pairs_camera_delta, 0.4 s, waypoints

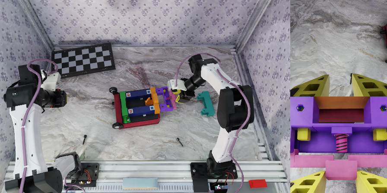R 153 1 991, -52 51 69, -17 -85 50, 33. L -342 11 802, 0 5 100, 100 -3 1, 24. Camera 953, 0 -50 -86

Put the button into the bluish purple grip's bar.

R: position x=-2 y=+1 z=+1 rotation rx=+0.1 ry=+0.2 rz=+0.0 grip=-12 | L: position x=+0 y=+0 z=+0 grip=+1
